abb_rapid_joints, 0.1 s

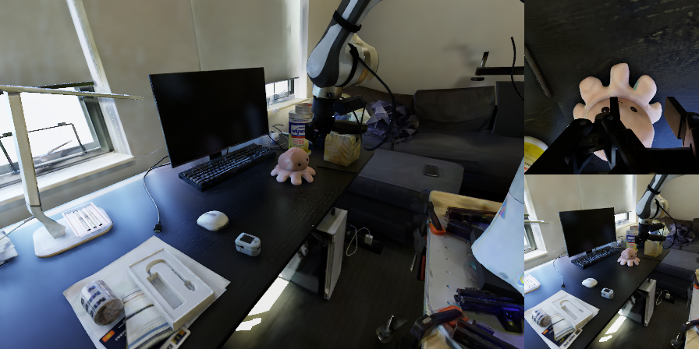R joints -8 11 -16 -138 13 157 -21, 491 -221 153, 15 -4 -99, 22 98 0, 47. Camera 212 533 435, 50 -74 -44, -84 -54 -5
MoveAbsJ [-7.6,10.5,-15.8,-138.0,13.3,157.4,-21.1], vmax, fine, tool0;
g_MoveTo 47.5;

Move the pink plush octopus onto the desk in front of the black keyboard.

MoveAbsJ [-9.3,13.5,-14.7,-136.4,16.7,159.3,-24.9], vmax, fine, tool0;
g_MoveTo 48.2;
